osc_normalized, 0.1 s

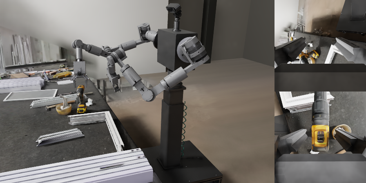R 739 -226 209, 7 30 -95, 98 -20 0, 73. L 529 27 282, -18 -69 -70, -25 72 -65, 74. Base. Camera 883 1703 864, -28 -90 -34, -95 30 0

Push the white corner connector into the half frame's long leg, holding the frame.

[-0.019, -0.005, 0.017, 0.003, 0.003, 0.009, -0.99, 0.000, 0.000, 0.000, 0.000, 0.000, 0.000, -1.00, 0.000, 0.000, 0.000]
